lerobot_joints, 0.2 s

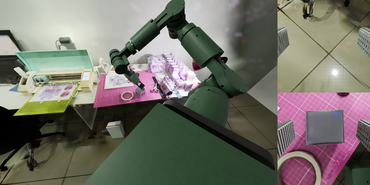R joints 24 69 134 93 101 -80 -25, 456 -465 90, -4 -47 -88, -100 8 0, 79. L joints -79 -88 105 -100 18 46 -21, 605 435 -214, 72 2 -69, 0 -100 -3, 85. Torso joints 0. Base. Head -49 46. Camera 92 -42 581, 47 -54 -70, -76 -65 -1
{"right_j1.pos": 23.8, "right_j2.pos": 69.1, "right_j3.pos": 134.2, "right_j4.pos": 93.5, "right_j5.pos": 101.1, "right_j6.pos": -79.8, "right_j7.pos": -24.8, "right_grip.pos": 92, "left_j1.pos": -79.1, "left_j2.pos": -88.3, "left_j3.pos": 104.7, "left_j4.pos": -100.2, "left_j5.pos": 17.8, "left_j6.pos": 45.7, "left_j7.pos": -21.2, "left_grip.pos": 100, "t1.pos": 0.2, "forward.pos": 0.0, "left.pos": 0.0, "turn_left.pos": 0.0, "pan.pos": -48.9, "tilt.pos": 45.7}

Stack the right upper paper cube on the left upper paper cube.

{"right_j1.pos": 23.9, "right_j2.pos": 68.4, "right_j3.pos": 133.6, "right_j4.pos": 93.4, "right_j5.pos": 100.6, "right_j6.pos": -80.2, "right_j7.pos": -24.8, "right_grip.pos": 94, "left_j1.pos": -79.1, "left_j2.pos": -88.3, "left_j3.pos": 104.7, "left_j4.pos": -100.2, "left_j5.pos": 17.8, "left_j6.pos": 45.7, "left_j7.pos": -21.2, "left_grip.pos": 100, "t1.pos": 0.2, "forward.pos": 0.0, "left.pos": 0.0, "turn_left.pos": 0.0, "pan.pos": -48.8, "tilt.pos": 45.7}
